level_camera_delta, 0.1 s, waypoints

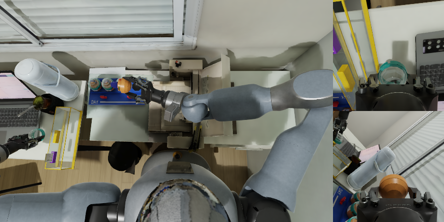R -199 707 268, -93 11 36, 15 -78 61, 64. L -669 892 89, 10 88 45, -99 3 16, 64. Camera 1002, -4 97 22, 100 5 0

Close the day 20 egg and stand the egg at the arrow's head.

R496493500495498503459 L507475508505500497458
